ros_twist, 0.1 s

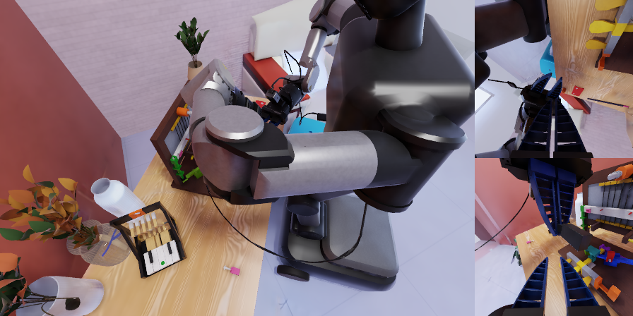R 258 -62 217, 45 87 -21, 85 -49 -21, 21. L 284 -56 278, -37 -44 -82, 92 -8 -37, 5. Camera 220 458 796, 13 -55 -83, -97 -22 -1

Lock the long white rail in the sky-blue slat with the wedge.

right_twist: {linear: {x: 0.000, y: 0.000, z: 0.000}, angular: {x: 0.00, y: 0.00, z: 0.00}}
right_gripper: {position: 0.021}
left_twist: {linear: {x: -0.005, y: -0.042, z: 0.040}, angular: {x: -0.15, y: 0.16, z: 0.32}}
left_gripper: {position: 0.000}
